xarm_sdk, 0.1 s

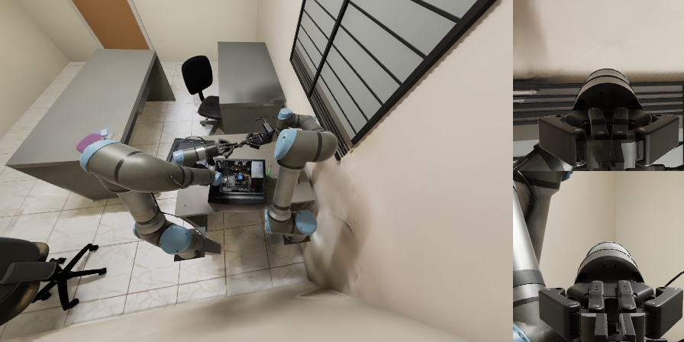R 467 -38 391, -31 94 14, 95 31 0, 1. L 453 6 390, 31 -94 -14, 95 31 0, 12. Camera -110 5 1075, 48 -12 -87, -13 -99 6
right.set_servo_cartesian([466.6, -38.2, 390.7, 0.5, -81.8, -72.5])
right.set_gripper_position(13)
left.set_servo_cartesian([452.7, 5.9, 390.0, 179.6, 81.9, 107.6])
left.set_gripper_position(112)

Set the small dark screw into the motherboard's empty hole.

right.set_servo_cartesian([466.6, -38.2, 390.7, 0.5, -81.7, -72.5])
right.set_gripper_position(4)
left.set_servo_cartesian([453.2, 3.1, 389.8, 180.5, 82.1, 108.6])
